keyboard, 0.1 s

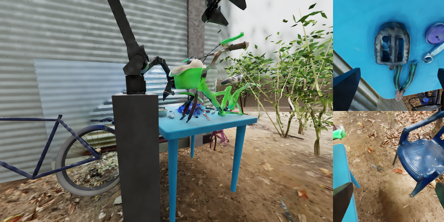R 233 -253 444, 75 65 6, 8 1 -100, 86. L -28 103 1166, -37 93 0, -1 -1 -100, 83. Camera 205, 0 19 98, 100 0 0

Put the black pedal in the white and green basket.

L> f2 w1 x1
